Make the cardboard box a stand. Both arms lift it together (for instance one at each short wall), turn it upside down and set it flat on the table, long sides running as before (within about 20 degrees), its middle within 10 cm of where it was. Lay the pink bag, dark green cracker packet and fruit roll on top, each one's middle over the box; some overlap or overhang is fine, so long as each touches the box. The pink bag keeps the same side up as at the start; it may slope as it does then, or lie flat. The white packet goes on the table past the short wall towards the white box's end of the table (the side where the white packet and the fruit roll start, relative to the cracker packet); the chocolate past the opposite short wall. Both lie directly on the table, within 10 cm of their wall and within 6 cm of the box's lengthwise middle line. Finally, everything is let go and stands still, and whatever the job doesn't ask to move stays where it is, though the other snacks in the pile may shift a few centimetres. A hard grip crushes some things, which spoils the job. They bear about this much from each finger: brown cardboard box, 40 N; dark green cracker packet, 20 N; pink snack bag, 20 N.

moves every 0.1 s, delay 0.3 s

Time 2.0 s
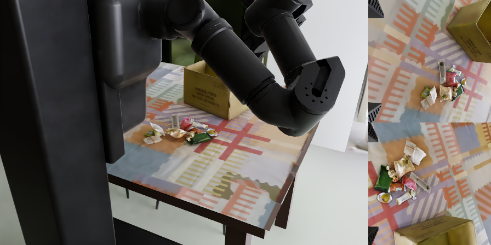C528 R530598507454579541574509566108e555583411 L413599569560578486488491401108e331577520

R515506513499520517463 L541508521482487499460
R515507513498520517479 L540507522483487500477
R520506512498522517488 L540507522483486500487
R522507511497523518500 L540507523483486499500e513463537
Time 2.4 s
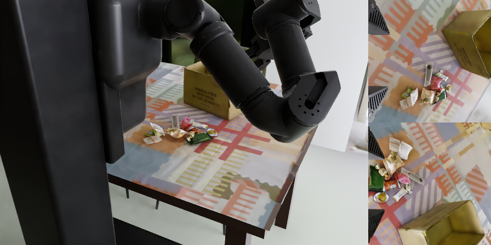C528 R535602511449570550584528546063e552587413 L429602576565573478505467406063e334574535

R521507510497522518500e494501494 L541507524483487499500e514466534
R520508510497521518500e492498489 L538512529481484501500e528500533
R518509510497520518500 L545512527479483500500e541524533
R517512508497520518500 L548509525480485499500
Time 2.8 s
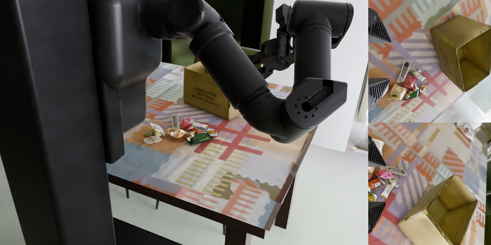C528 R543605516452561563585549519051e551587411 L444605583570566474520447418051e343571551

R516512508497520517500e490486478 L544508524482487499500
R516513508497520517500e490486479 L542508523482487499500
R515515507495519517500 L542509522482486499500e527507515
R515514508496519517500 L538515519482486500500e522507510
